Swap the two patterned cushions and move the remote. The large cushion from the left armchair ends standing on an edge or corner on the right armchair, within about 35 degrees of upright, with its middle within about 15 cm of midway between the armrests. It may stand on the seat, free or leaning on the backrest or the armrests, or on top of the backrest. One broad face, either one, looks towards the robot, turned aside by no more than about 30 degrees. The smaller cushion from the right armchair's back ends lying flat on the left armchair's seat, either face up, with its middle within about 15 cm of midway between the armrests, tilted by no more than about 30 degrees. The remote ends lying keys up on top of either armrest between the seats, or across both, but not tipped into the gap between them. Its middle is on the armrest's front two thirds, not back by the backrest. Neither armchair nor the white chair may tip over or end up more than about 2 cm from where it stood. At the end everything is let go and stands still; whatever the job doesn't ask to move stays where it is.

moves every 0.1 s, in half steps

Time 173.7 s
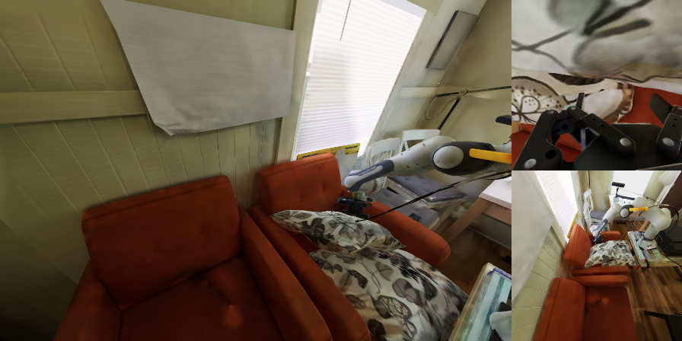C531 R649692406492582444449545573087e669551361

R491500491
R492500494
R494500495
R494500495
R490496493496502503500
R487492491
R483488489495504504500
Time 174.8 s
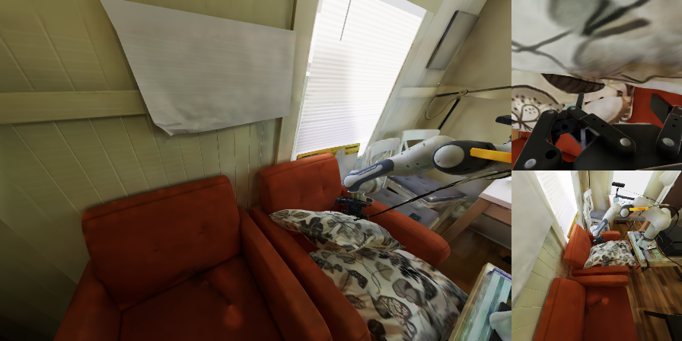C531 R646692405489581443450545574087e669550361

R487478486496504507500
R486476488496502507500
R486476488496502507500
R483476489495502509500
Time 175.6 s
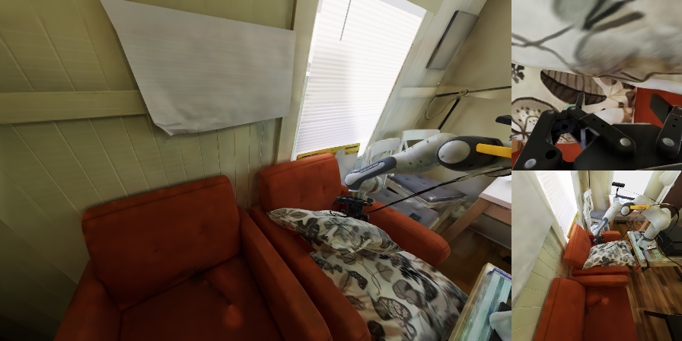C531 R642688402484579441450545574087e671547361

R488474493497502510500
R488474493497502510500
R486474493497502510500
R487474491497500510500
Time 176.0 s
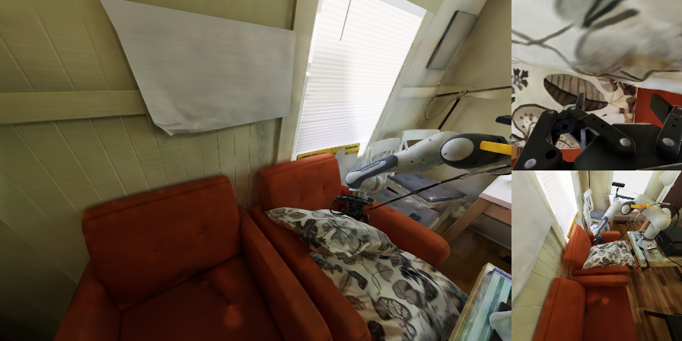C531 R641686401480578441451545575087e672545361

R490478493498500508500
R490476493497500510500
R490476493497500510500
R489476492497500510500
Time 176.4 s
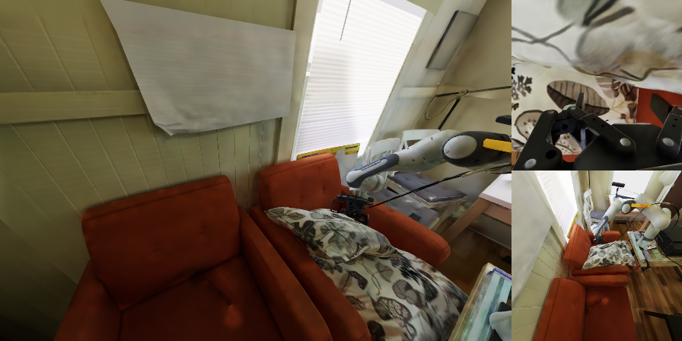C531 R639684400478577440451545575087e672544361

R491478495499500511500
R491478495499500511500
R489476494499500511500
R489476494499500511500
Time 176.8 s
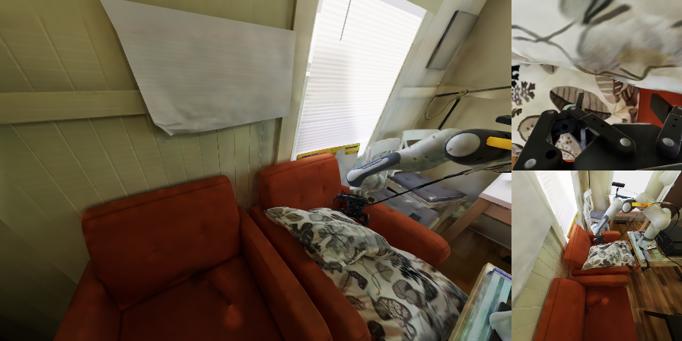C531 R637683399476576440451544575087e673542361

R491478495499500511500
R489478494499500511500
R489478494499500511500
R489478494499500511500
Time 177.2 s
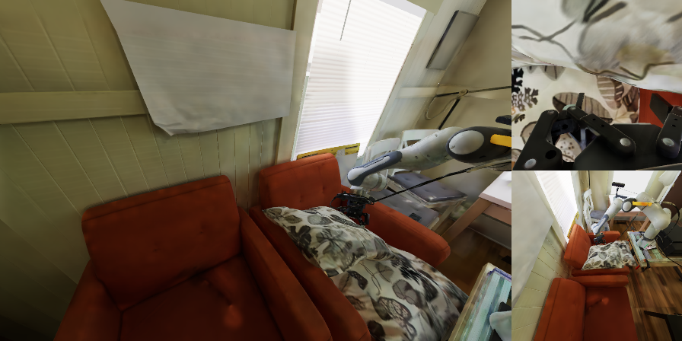C531 R636681398473575439451544575087e674541360

R491480495499500511500
R491480495499500511500
R491480495499500511500
R489478494499500511500
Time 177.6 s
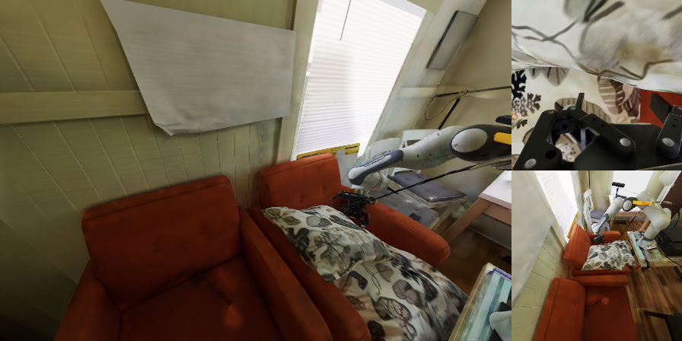C531 R634679397470574439451543576087e675539360

R491480495499500511500
R495484497500500509500
R497488501501498507500
R499490502501498507500
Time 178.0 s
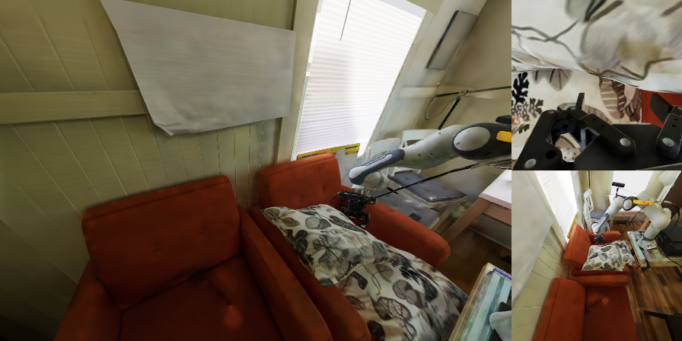C531 R633678396469573439451543576087e675538360

R500492504502498505500
R502492505502498505500
R502492505
R502492505
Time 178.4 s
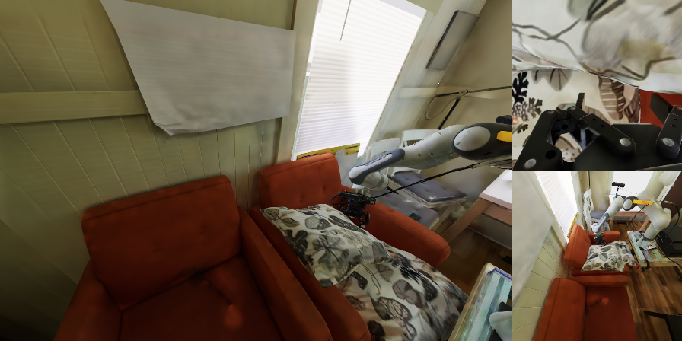C531 R633677396468572439449542576087e675538360

R503494504
R503496504
R504498502
R504500502
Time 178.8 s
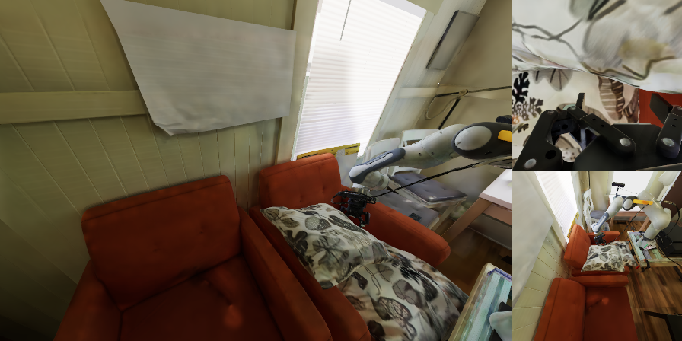C531 R633677397467572439449541576087e676538360

R504500502
R504502502
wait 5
R497498501502500501500
R490496502506498501500
R486494502508498502500
R486494502508498502500
R481494501510498503500
R478494500510496503500
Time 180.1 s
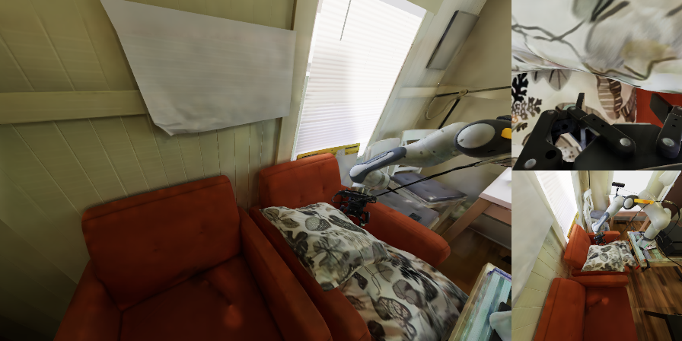C531 R632676397468574440448539576087e676536359

R474494498510496503500
R475494496508496502500
R475494496510496503500
R475494496510496503500
